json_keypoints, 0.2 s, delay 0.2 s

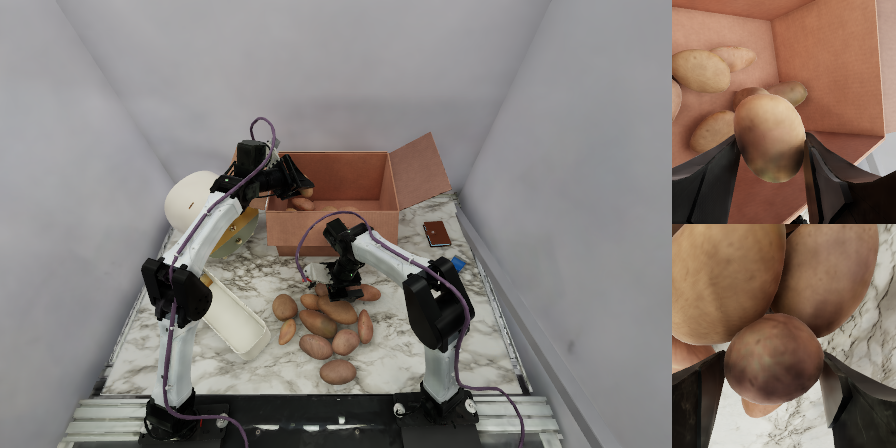R 306 -105 71, -11 27 -96, 97 24 -4, 68. L 550 7 266, 63 -63 -46, -17 -69 71, 45. Camera -59 -59 851, 62 -3 -78, -5 -100 0
{"right": {"points": [318.4, -138.1, 185.7, 262.7, -115.8, 72.7, 348.4, -94.4, 69.3]}, "left": {"points": [474.8, 82.6, 321.0, 544.5, -15.1, 288.7, 555.6, 29.6, 242.8]}}

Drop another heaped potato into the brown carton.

{"right": {"points": [310.1, -139.6, 244.9, 284.0, -98.5, 132.7, 331.1, -93.4, 133.6]}, "left": {"points": [469.5, 82.6, 329.7, 532.1, -33.0, 313.7, 556.2, 44.9, 236.9]}}
